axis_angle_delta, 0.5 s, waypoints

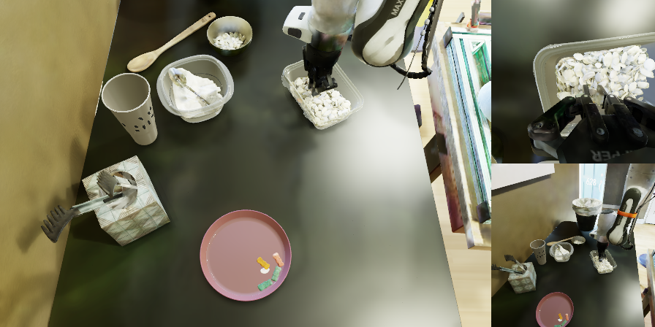R 419 -64 47, -1 0 -100, -41 91 0, 20. Camera 537 537 817, 4 -45 -89, -100 -8 0

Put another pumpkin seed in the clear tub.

position: 0.0 0.0 0.4; rotation: -0.36 -0.82 -0.45 0.3; gripper: 0.0
